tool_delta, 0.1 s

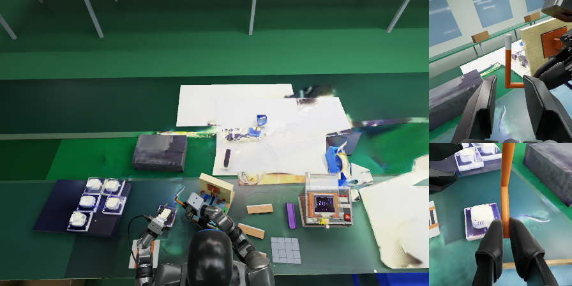R -139 1033 394, -83 40 38, 43 3 90, 7. L -193 989 367, 50 -7 86, 83 31 -46, 26. Camera 1178, -1 82 57, 100 1 0

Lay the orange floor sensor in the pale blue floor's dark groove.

R500500500500500500493 L498498501489480494501
